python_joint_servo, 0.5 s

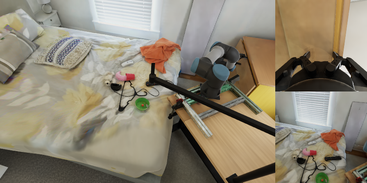R joints -301 7 43 -203 -150 -65, 675 -489 -31, -5 -97 -23, -4 -23 97, 85. Camera -867 418 1056, 62 13 -77, 20 -98 0
arm.servo_j([-5.245, 0.131, 0.743, -3.551, -2.611, -1.136])
arm.gripper.move(0.085)

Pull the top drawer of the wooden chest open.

arm.servo_j([-5.208, 0.011, 0.949, -3.453, -2.602, -0.974])
